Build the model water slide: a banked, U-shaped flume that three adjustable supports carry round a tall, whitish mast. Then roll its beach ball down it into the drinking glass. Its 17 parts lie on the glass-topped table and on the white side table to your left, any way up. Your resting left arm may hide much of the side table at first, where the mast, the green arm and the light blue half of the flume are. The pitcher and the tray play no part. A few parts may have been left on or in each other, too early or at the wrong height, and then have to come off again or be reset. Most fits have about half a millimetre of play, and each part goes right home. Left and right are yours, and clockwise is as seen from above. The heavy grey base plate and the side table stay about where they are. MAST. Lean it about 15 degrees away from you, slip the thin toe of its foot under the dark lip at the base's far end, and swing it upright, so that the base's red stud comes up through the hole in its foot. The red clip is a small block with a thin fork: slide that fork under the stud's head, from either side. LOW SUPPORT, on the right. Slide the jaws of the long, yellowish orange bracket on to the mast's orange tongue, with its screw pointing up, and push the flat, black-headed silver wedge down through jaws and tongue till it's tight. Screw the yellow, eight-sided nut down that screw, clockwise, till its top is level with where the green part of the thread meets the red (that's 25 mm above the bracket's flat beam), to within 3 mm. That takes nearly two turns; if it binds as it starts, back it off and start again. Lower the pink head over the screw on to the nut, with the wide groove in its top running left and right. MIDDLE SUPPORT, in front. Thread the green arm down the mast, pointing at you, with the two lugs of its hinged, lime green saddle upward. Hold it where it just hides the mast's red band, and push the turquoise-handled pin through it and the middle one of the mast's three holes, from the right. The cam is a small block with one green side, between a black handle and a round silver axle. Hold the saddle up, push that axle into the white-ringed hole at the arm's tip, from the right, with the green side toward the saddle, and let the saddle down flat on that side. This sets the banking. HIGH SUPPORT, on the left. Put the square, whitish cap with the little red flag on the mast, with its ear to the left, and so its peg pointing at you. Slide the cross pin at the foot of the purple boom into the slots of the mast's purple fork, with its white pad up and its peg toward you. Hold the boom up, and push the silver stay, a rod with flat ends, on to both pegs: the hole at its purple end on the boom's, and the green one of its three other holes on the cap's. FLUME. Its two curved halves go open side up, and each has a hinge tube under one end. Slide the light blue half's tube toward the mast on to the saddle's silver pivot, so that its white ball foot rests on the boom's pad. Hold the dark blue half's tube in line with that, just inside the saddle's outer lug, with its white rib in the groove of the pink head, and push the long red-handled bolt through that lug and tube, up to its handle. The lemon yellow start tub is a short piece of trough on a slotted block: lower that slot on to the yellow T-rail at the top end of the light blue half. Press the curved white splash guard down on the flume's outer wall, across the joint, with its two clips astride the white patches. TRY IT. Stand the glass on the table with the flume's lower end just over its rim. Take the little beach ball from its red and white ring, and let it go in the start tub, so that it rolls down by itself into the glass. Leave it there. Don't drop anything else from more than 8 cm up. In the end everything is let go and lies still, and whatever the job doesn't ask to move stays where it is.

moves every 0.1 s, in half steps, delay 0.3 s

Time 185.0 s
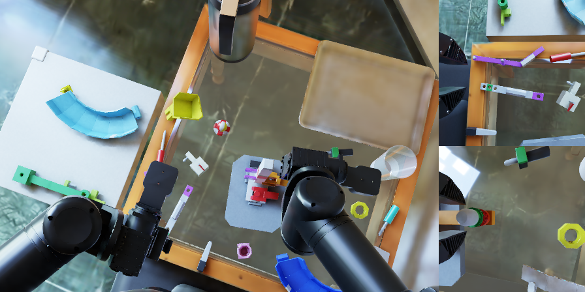C578 R539758283500600501483501401034e559652216 L464738256495600503594506466029e402650217

R496462497 L546540476499490494500
R497466499 L544534477500492496500
R496484497 L544534480500500500500
R498498496 L547536482499506503500
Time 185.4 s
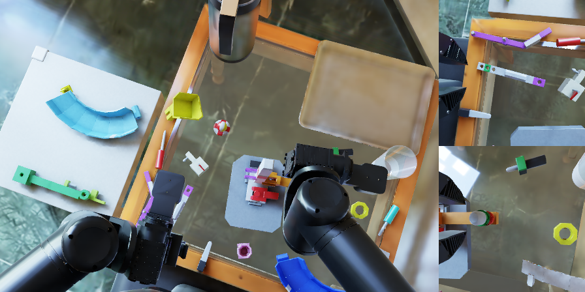C578 R539751283500600501482501402034e563652214 L472746251501600502597499476029e407652214

R500502496 L546532485498506505500e538518530
L526518493e516510530
Re507496510 L521516496502508504500
Re507494510 L519518497500510504500
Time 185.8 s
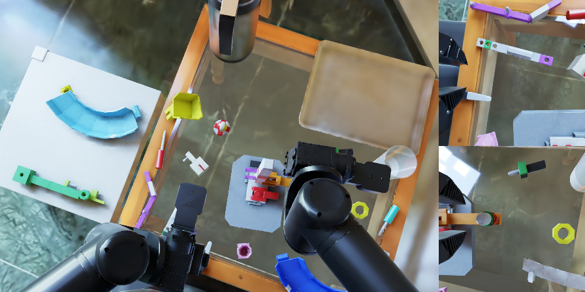C578 R539747283500600501483501402034e565651213 L482753247501600502597500476029e414654214

R502498504 L524516494499508503500
L520512499500506504500
L515510494500506504500e514506527
L514508497e507504530
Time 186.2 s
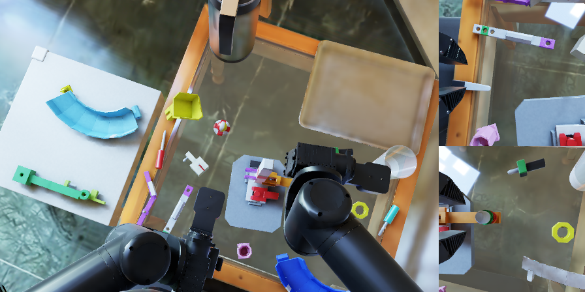C578 R539748283500600501483501401034e566651214 L486756246498600502596502471029e419656219

L507510501502506504500
L509510500500506504500
L513508498
L508506498
